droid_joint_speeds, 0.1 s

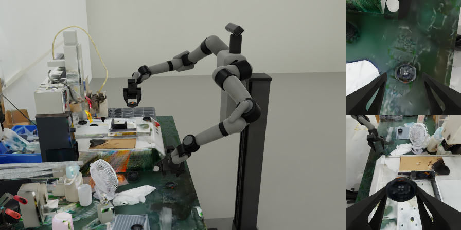R joints -39 48 -37 -88 28 6 -69, 515 -117 304, 2 82 -58, 100 -4 -1, 51. L joints 10 75 -17 -114 1 5 -47, 344 263 63, 13 -46 -88, -99 -15 -7, 65. Camera 496 1797 933, -10 -93 -34, -99 11 0

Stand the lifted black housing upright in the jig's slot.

[0.00, 0.00, 0.00, 0.00, 0.00, 0.00, 0.00, 0.54, -0.01, -0.01, 0.01, 0.01, -0.01, 0.01, -0.01, 0.28]
